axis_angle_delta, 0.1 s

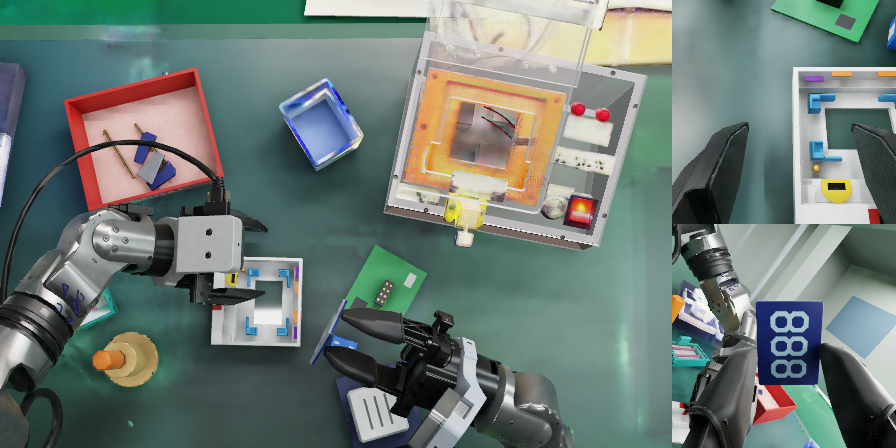R 181 -30 181, 33 91 26, 67 -42 61, 36. L 259 52 25, -3 -78 -63, -100 4 0, 58. Camera 169 -15 859, 15 -2 -99, -1 -100 1

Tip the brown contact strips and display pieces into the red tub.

right position: 0.0 0.0 0.0; gripper: 3.2
left position: 0.2 0.1 0.1; rotation: 0.51 0.86 0.06 0.2; gripper: 6.0
